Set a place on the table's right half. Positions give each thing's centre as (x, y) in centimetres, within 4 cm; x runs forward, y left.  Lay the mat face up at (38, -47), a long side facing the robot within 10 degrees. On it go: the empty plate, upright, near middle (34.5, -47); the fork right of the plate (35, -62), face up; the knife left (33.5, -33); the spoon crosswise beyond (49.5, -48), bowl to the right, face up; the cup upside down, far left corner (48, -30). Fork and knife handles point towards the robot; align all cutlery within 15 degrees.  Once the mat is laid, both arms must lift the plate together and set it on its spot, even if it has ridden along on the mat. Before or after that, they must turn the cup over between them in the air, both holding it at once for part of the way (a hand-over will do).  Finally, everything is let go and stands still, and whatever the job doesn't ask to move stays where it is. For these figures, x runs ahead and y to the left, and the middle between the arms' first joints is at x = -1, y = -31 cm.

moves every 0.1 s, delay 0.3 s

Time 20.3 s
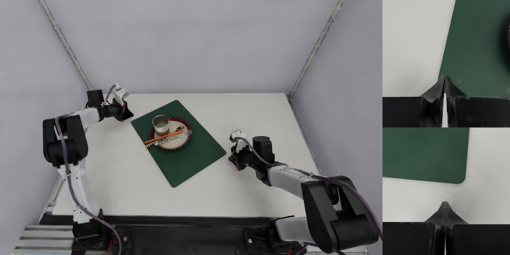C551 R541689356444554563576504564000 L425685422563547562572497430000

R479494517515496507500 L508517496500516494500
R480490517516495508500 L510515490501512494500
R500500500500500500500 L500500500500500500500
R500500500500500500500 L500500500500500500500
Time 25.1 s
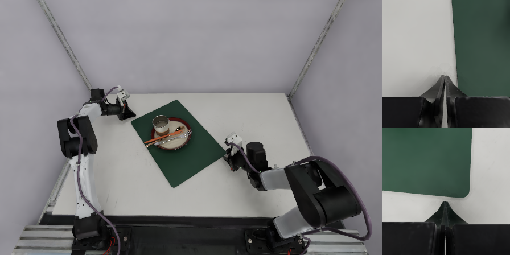C551 R536693360443544569576499565000 L425695429578542546553495415000

R501515492 L499520500
R501513491 L498521500
R501511492498500502500 L498520499
R501509490497500502500 L498520499
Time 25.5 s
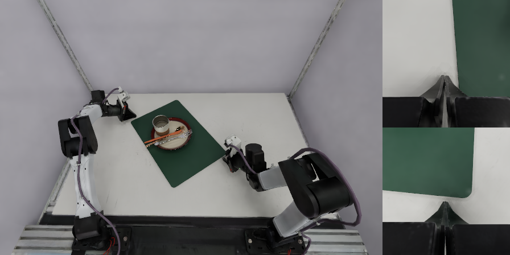C551 R536696360442544569576499565000 L425697429578541547553496415000

R501510489496500502500 L498520498
R502510489496501502500 L498520498
R502510489496501502500 L498521498
R502509489496500501500 L498520498
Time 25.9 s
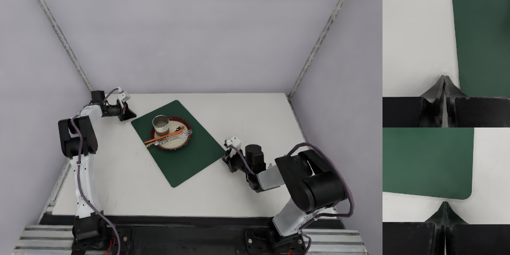C551 R535697361442542570576498565000 L425697429579540547552497415000

R501509491495500500500 L498520497497499502500
R501509492495500500500 L498519497497499503500
R501509492495500500500 L498519496496498503500
R501509493495500500500 L499518496495498503500
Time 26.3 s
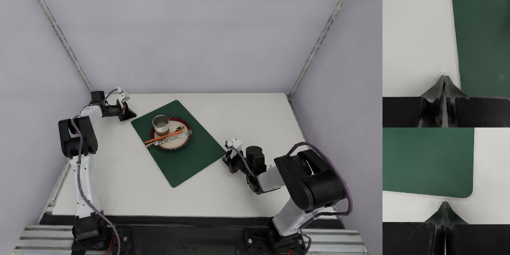C551 R535697360442541570576498564000 L425697430580538547551498414000

R501509493495500499500 L498518496495498503500
R501509493495499499500 L498518496495497503500
R501509493495500499500 L498518496494497503500
R501509494495500499500 L499519496494497503500
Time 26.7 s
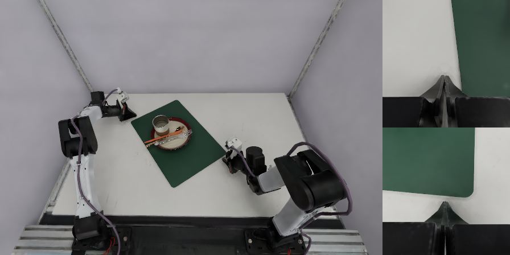C551 R535697360441541570577499564000 L425697430580537547550500414000

R500509493495499499500 L498519496494497503500
R501508494496500499500 L498518496494497503500
R501507495496500499500 L498518496494497503500
R501507495496500499500 L498518496494497503500
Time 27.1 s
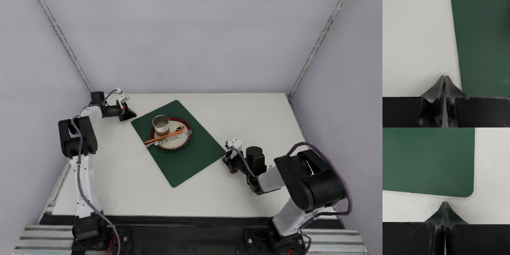C551 R535697359441541570577499564000 L425697430581536547550500413000

R502507495496500499500 L498519496494497503500
R502507496497500499500 L498519496494497503500
R501507496497500499500 L498518496494497503500
R501507496 L498518496494497503500
R501507496 L498518496494497503500
R502507497 L498518496494497503500
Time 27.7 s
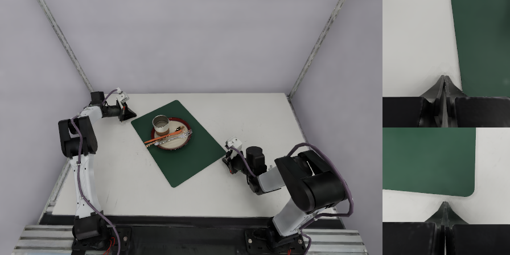C551 R535697359441541570576500565000 L425697430581536547550500413000

R501507497 L499519496494497503500
R501507497 L498518496494497503500
R501507496 L498519496494497503500
R502507497 L498518496494497503500
R501507497 L498518496494497503500
R502506497 L501514492493497503500
R502505498 L503509489494497503500
R504505499498501499500 L507512484493498503500
R504506499498502499500 L511513479493498503500
R506507501498503499500 L515515473490498503500
R507507502498504499500 L520518466488498502500
R512507505498503499500 L519517463487499501500
R517507508499503499500 L518517461486499500500
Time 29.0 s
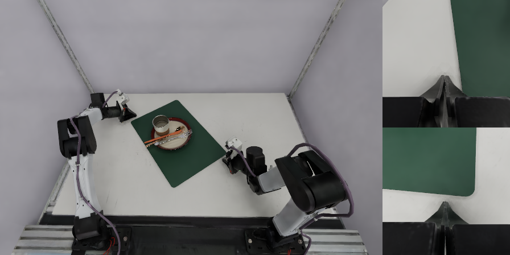C551 R535697359441541569576500565000 L425697429580535549550507413000

R522507512499503499500 L516517458485499499500
R527507515500503497500 L516517454483499498500
R532507519500504496500 L518517449481498497500
R537507523501505494500 L519517447481497495500
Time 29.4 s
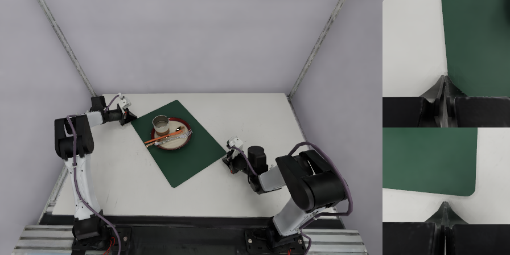C551 R536696359438540568575504566000 L427697424578536551550513414000

R539507525502506492500 L520517446480495495500
R540507526503506491500 L522517446480494494500
R540507527504506491500 L523516447479492493500
R542507528504506490500 L524516448480492493500
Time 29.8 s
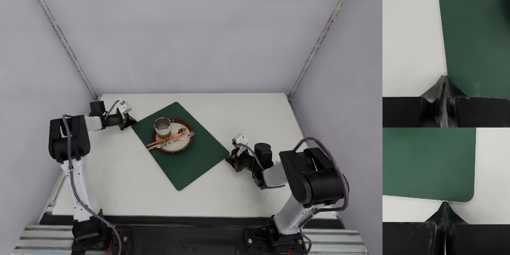C551 R539696361434539564572509569000 L427696417576536553551516416000

R542507529504506490500 L526515448480491492500
R543507531505506489500 L529515449480492491500
R543507531505506488500 L531515448479492491500
R543507531506506488500 L531513450480493490500
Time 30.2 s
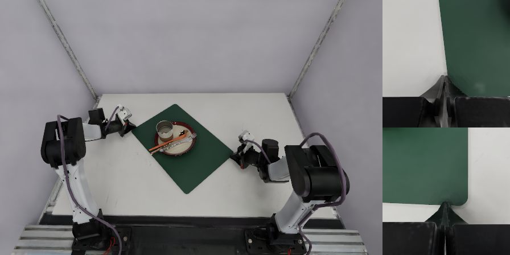C551 R545696364431538562570512571000 L428696408571536560558518420000

R543507532506505487500 L533514448480493490500
R543507533507505487500 L533514448480493490500
R542507534507503487500 L534513449481494490500
R542508533507503487500 L534513450481494489500
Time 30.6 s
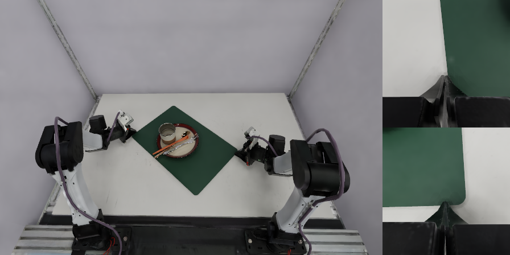C551 R551696367429538559567514573000 L430696401565536567566517427000

R541508533508501486500 L534513450482494489500
R541508534508500486500 L535514450482495489500
R540508535509500485500 L535513451483495489500
R539508536510499485500 L535512453484495490500
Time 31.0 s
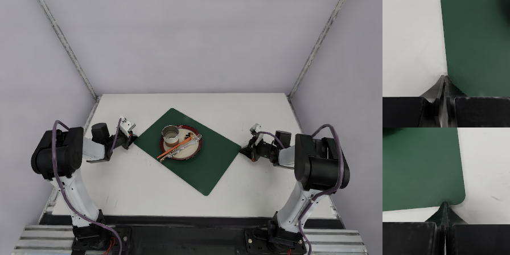C551 R557696371425537555564517575000 L433696392557536573574516434000

R538508535510498484500 L536514452483495490500
R537508536511497484500 L535514453484495490500
R535508536512496483500 L536514454484496490500
R534508536512495483500 L535513455485496490500
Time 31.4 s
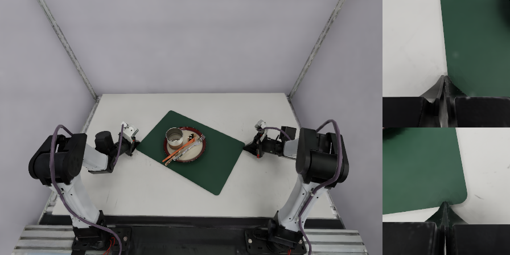C551 R562696375421535550559519579000 L437696384551535579580514442000

R532508536513496483500 L536513456485496491500
R531508537513496483500 L536513456485496491500
R530508537514498483500 L536513458486496491500
R530508538513499483500 L536512459487496491500
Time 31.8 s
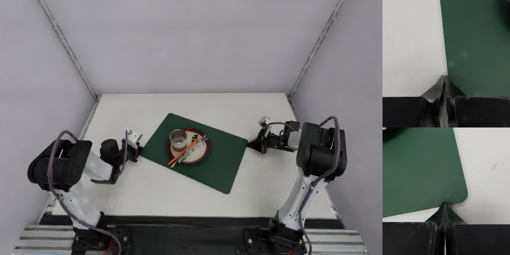C551 R567696379418535545554521582000 L442696376543535583586512450000

R530508539514502483500 L535512461487496491500
R529508540513503483500 L535511461487496491500
R528508541513506483500 L536511462487496492500
R527508543513507483500 L536511463487497492500
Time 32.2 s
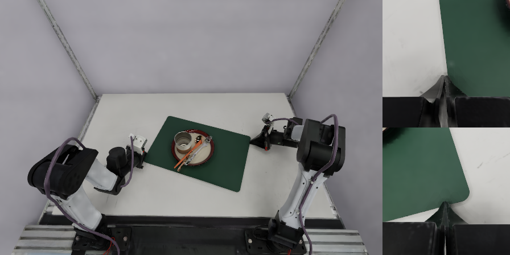C551 R571696383417535543552521583000 L447697369536536586590511458000

R526508543513508484500 L535510466488498492500
R524508543512508484500 L534511468488500492500
R521508540512507485500 L531511471488502493500
R520508538512507484500 L530511474488504493500
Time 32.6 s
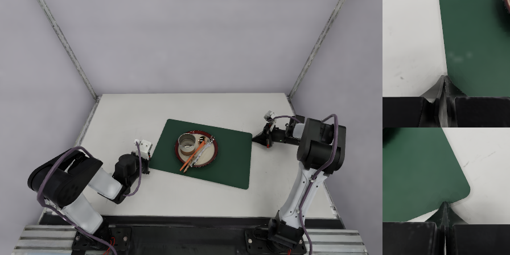C551 R574696387419536546554519582000 L453697362527537589594510467000

R517508534512505485500 L526511478489506493500
R516508532512504485500 L524510481489507493500
R516507528511503485500 L516508486490508493500
R517507527512503485500 L511507490490509493500
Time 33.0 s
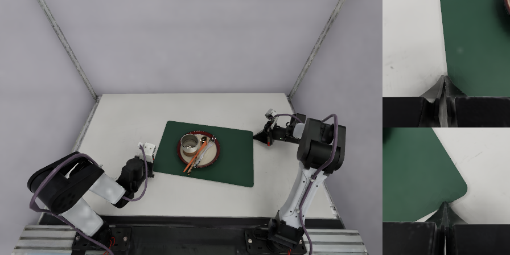C551 R576696390421537549558518579000 L456697359521537590596509474000

R518506526512503485500 L508506492490509494500
R518506525512503485500 L505506493491509495500
R519506524512503485500 L502506494492507496500
R519505524512503485500 L500505495493506497500
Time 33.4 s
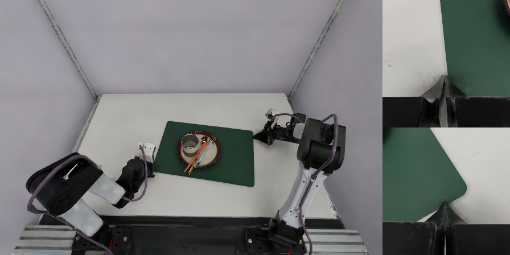C551 R576696390421537550559519579000 L456697358523538590596506473000

R520505523512503485500 L498504496493505498500
R520505523511503485500 L496504496494504499500
R521504522512503485500 L494503497494503500500
R520504522512503485500 L494503497495502501500
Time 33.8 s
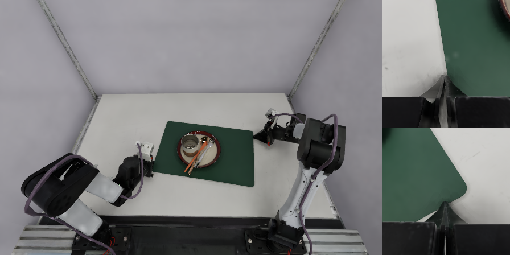C551 R576696390421537550559519579000 L456697359529540587595501468000

R520504522511503485500 L495503497495501502500
R519505522511503485500 L496503497496500502500
R519504522511503485500 L496503497496499502500
R520504522511503485500 L496503497496499502500
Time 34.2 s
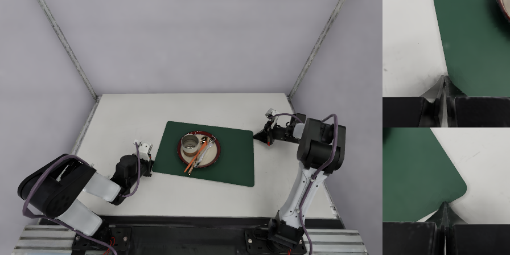C551 R576696390421537550559519579000 L456697359532541585594498465000

R520504522511503485500 L496503497496499502500
R520504522511503485500 L496503498496499502500
R519504522511503485500 L497503498497500501500
R519504522511503485500 L498503499
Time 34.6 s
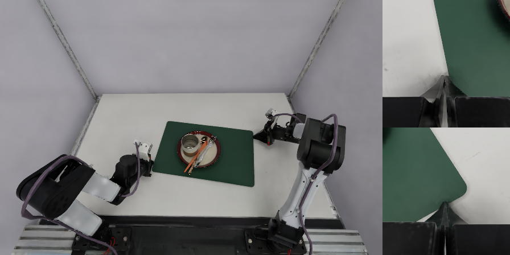C551 R576696390421537550559519579000 L456697358532541585594499465000

R519504522511503485500 L499503499
R520504522511503485500 L499503499
R520504522511503485500 L499503500
R520504522511503485500 L499502500
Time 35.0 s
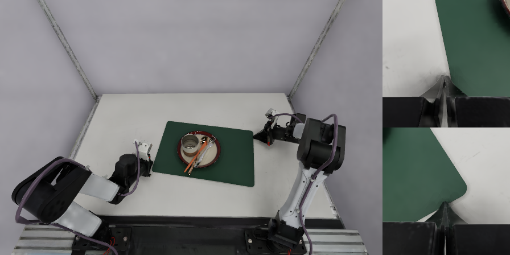C551 R576696390421537550559519579000 L455697358532543584594498465000

R519504522511503485500 L499502500
R519504522511503485500 L499502500
R519504522511503485500
R500500500500500500500 L500500500
hold
R501501501
R503501506503500497500
R504501509505500495500
R505501510506500494500
R505501512507500494500 L500500500
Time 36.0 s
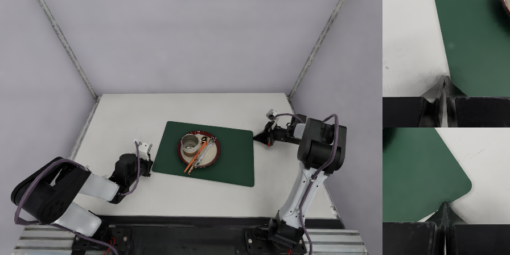C551 R576696388420536548558524578000 L455697358532544584594498465000

R505501512507500493500
R505501513507500493500
R505501513507500493500
R505501512507500494500
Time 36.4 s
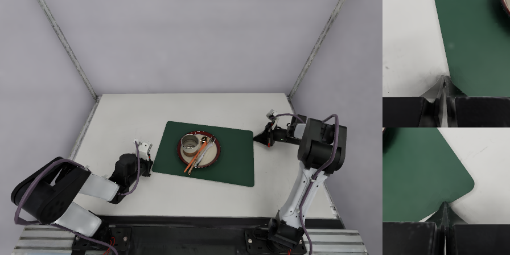C551 R576696387420536548558526578000 L455697358532544584594498465000

R505501511506501494500
R505501511506501494500
R505500511506500494500
R504500510506500495500
R504500509506500495500
R504500509505500495500
R504500508505500496500
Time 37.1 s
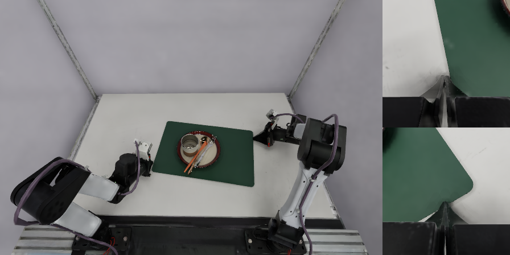C551 R576696388420536548558525578000 L455697358532544584594498465000

R504500508505500496500
R504500507505500496500
R504500507505500496500
R504500507505500496500
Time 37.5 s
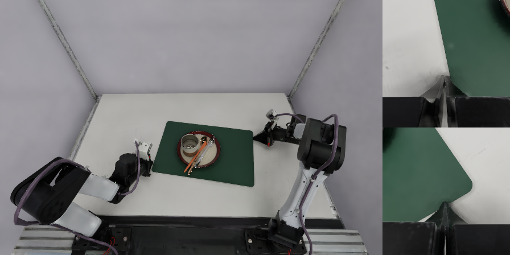C551 R576696388420536548558524578000 L455697358532544584594498465000

R504500507505500496500
R504500507505500496500
R504500507504500496500
R504500507504500496500
R504500507504500496500
R504500507504500496500
R503500505503500497500
R501500502501500499500
R500500500500500500500
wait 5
R504486499 L504501499
R507472499500501499500 L508501497
R506458495501503498514 L513503496
R505444492503504497508 L518504494500500500500
R504439495506504497507 L519505494
R498433492509505498509 L523505493499502498500
R492436489509505499512 L526504491498503496500
R486440483507506500510 L529504489498504496500
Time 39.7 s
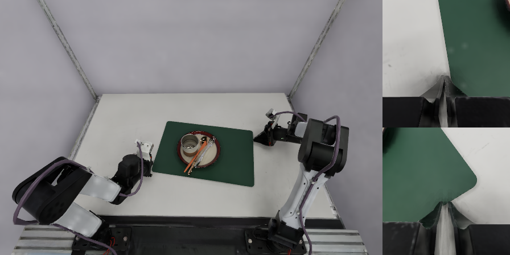C551 R576693385423541548560526575009 L455697358526543586595503470000

R482440484509506499515 L534504488497504495500
R480441486511507498514 L540504486497505493500
R480446486511506498510 L543504486497506492500
R476455486511507498515 L545504486497507491500
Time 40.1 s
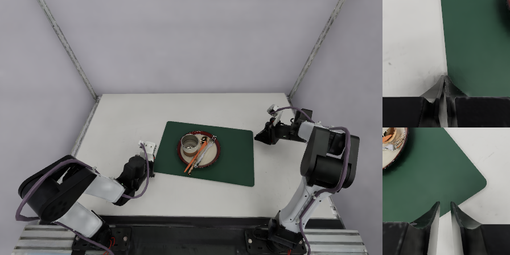C551 R573681379427544551565523573020 L456697358519542589597507476000

R473463486511507498514 L546504486497507491500
R470471484510507498511 L547503486497507490500
R468472485511507498515 L549503485497507490500
R469471488512508498514 L550503486497507489500
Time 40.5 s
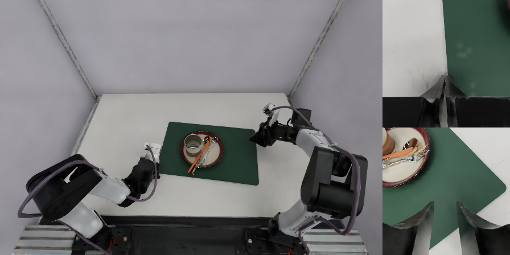C551 R565672371431546556569518570040 L461697356514541590598510481000

R469473489513509499510 L550503486497507489500
R481473497512508500500 L544503488497508489500
R481473498512508500514 L544503488497509489500
R479473497512509500514 L546503488498509489500
